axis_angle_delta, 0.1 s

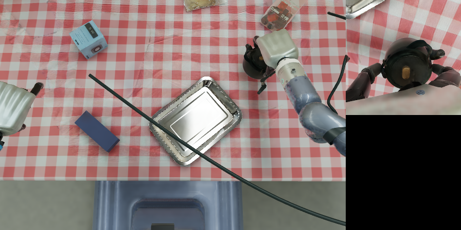R 488 -276 96, 0 1 -100, 97 25 0, 81, tips 3 86 131, -9 154 144, -16 91 88, -32 91 75, -50 89 66. L 330 334 176, 19 -9 -98, 89 -41 21, 93, tips 14 72 134, 26 152 141, 27 87 81, 43 82 71, 59 85 60. Camera 156 -7 862, 22 -1 -98, 0 -100 2

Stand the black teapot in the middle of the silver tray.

right position: -0.2 0.2 0.1; rotation: -0.82 -0.54 0.20 0.5; gripper: 3.5; index: 0.0 0.0 0.0; middle: 0.0 0.0 0.0; little: 0.0 0.0 0.0
left position: 0.0 0.0 0.0; gripper: 9.9; thumb: 0.0 0.0 0.0; index: 0.0 0.0 0.0
